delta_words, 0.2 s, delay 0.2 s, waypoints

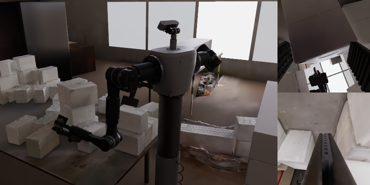R -109 884 1906, -32 83 -46, 89 10 -44, 0. L -435 900 1544, 25 61 76, -78 -33 53, 59. Camera 1064, 0 34 94, 100 0 0

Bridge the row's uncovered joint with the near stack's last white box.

R left 48 down 52 away 21 tipnear 4 cw 14 tipright 2 L left 4 down 65 away 6 tipaway 4 ccw 6 tipleft 3 open 1
